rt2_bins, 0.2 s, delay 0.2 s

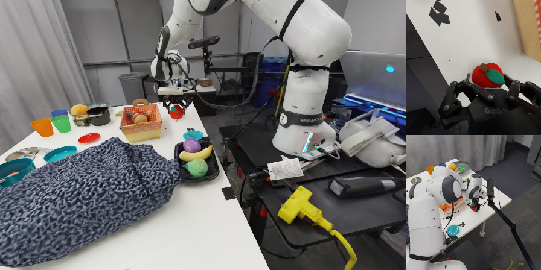R 381 -533 25, 0 0 -100, 94 -35 0, 89. Camera 412 474 418, -16 -86 -48, -98 20 -3

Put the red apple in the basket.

0 129 128 128 128 127 128 116
